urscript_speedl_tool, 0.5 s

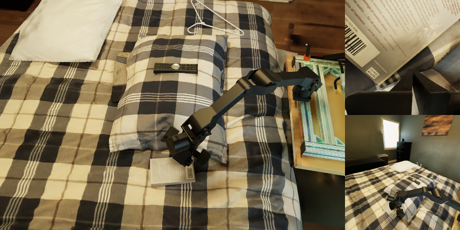R 36 1004 560, -26 95 16, -81 -31 50, 0. Camera 1084, 0 80 60, 100 0 0

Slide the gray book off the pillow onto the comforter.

speedl(in_tool([-0.004, 0.001, 0.008, 0.00, -0.01, -0.02]), a=5)
rq_move(255)
